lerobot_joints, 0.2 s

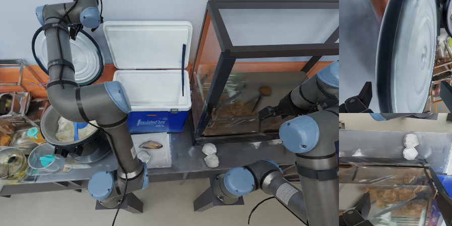R joints -75 -43 -102 -115 88 189, 189 -400 628, 18 1 -98, -10 100 0, 87. L joints -76 -114 -51 -85 117 120, 708 476 658, 18 51 -84, -97 22 -8, 88. Camera -164 24 1234, 54 -3 -84, -3 -100 2
{"right_j1.pos": -74.8, "right_j2.pos": -42.8, "right_j3.pos": -102.3, "right_j4.pos": -114.8, "right_j5.pos": 88.0, "right_j6.pos": 188.9, "right_grip.pos": 100, "left_j1.pos": -75.8, "left_j2.pos": -114.3, "left_j3.pos": -51.0, "left_j4.pos": -85.0, "left_j5.pos": 116.7, "left_j6.pos": 119.6, "left_grip.pos": 100}

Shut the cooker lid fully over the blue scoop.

{"right_j1.pos": -74.8, "right_j2.pos": -42.8, "right_j3.pos": -102.3, "right_j4.pos": -114.8, "right_j5.pos": 88.0, "right_j6.pos": 188.9, "right_grip.pos": 99, "left_j1.pos": -75.1, "left_j2.pos": -114.2, "left_j3.pos": -53.0, "left_j4.pos": -82.8, "left_j5.pos": 116.5, "left_j6.pos": 120.3, "left_grip.pos": 100}
